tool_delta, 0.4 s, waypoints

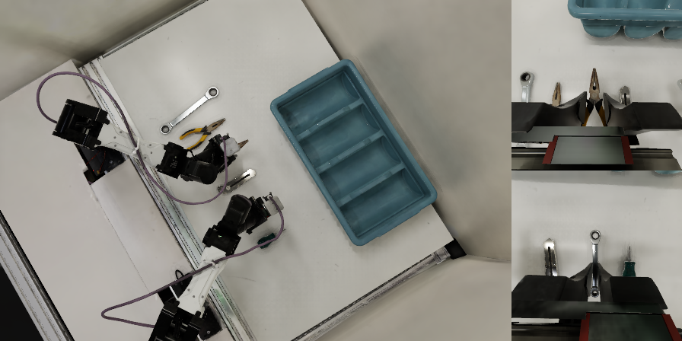R 14 1274 29, 60 72 35, 53 -3 -85, 11. L -74 1264 217, 72 50 48, 55 1 -84, 37. Camera 1340, 0 99 12, 100 0 0

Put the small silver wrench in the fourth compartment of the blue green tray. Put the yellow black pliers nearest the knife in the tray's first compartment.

R659574537502499502489 L648515593496510502463
